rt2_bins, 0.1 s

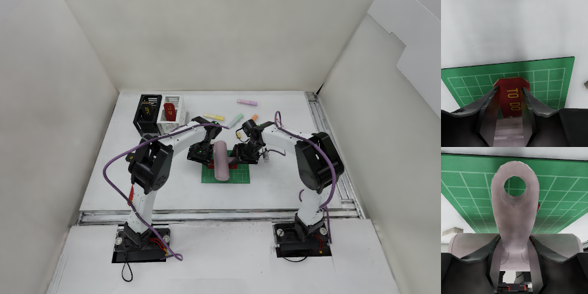R 312 -62 45, -1 34 -94, -100 -2 0, 29. L 316 60 32, 1 19 -98, 98 -18 -2, 25. Camera -110 19 852, 52 -3 -85, -4 -100 0

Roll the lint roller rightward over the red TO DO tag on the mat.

0 128 128 128 128 128 128 255 128 129 124 128 128 128 185
